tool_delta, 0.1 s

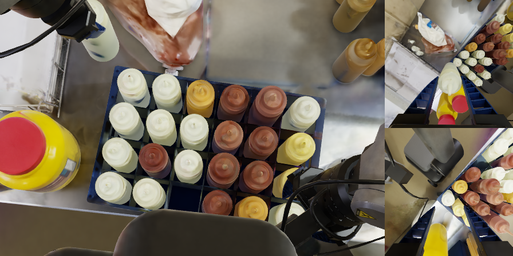R 189 921 29, -21 97 -14, -58 -1 81, 72. L -162 771 327, 22 97 14, 57 -1 -82, 55. Camera 1169, 0 98 19, 100 0 0

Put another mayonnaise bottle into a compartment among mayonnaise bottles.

R497497522501501501501 L500500500500500500486
